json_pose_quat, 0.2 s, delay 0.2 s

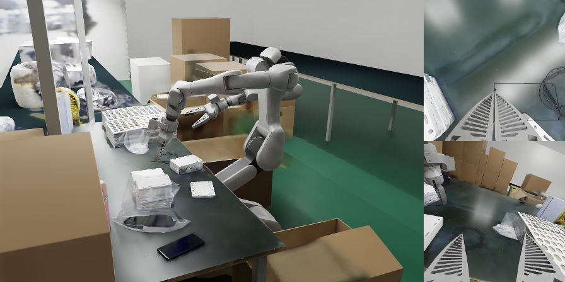R 361 -271 185, 93 -3 -36, 9 -94 32, 119. L 617 -7 79, 29 -19 -94, -55 -84 0, 0. Camera 955 1751 825, -32 -88 -34, -94 34 0
{"right": {"position": [0.361, -0.271, 0.185], "rotation": [0.107, 0.816, 0.127, 0.554], "gripper": 0.119}, "left": {"position": [0.617, -0.007, 0.079], "rotation": [0.048, 0.943, -0.282, 0.168], "gripper": 0.000}}

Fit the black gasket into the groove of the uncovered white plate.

{"left": {"position": [0.570, -0.006, 0.082], "rotation": [0.081, 0.872, -0.457, 0.154]}}
